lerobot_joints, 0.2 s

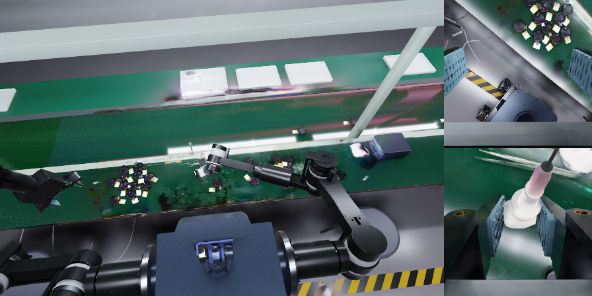R joints -13 98 -55 56 63 50, 533 53 49, 47 18 -87, 34 -94 -1, 26. L joints -55 0 -108 77 -126 119, 300 494 403, 29 2 -96, 61 -78 17, 84. Camera -119 -17 1246, 54 -3 -84, -10 -99 -3
{"right_j1.pos": -13.4, "right_j2.pos": 98.3, "right_j3.pos": -54.8, "right_j4.pos": 55.5, "right_j5.pos": 63.0, "right_j6.pos": 50.5, "right_grip.pos": 31, "left_j1.pos": -55.1, "left_j2.pos": 0.4, "left_j3.pos": -108.2, "left_j4.pos": 77.4, "left_j5.pos": -126.1, "left_j6.pos": 118.7, "left_grip.pos": 100}

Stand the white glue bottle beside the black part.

{"right_j1.pos": -13.4, "right_j2.pos": 98.3, "right_j3.pos": -54.8, "right_j4.pos": 55.5, "right_j5.pos": 63.0, "right_j6.pos": 50.5, "right_grip.pos": 23, "left_j1.pos": -55.1, "left_j2.pos": 0.4, "left_j3.pos": -108.2, "left_j4.pos": 77.4, "left_j5.pos": -126.1, "left_j6.pos": 118.7, "left_grip.pos": 100}
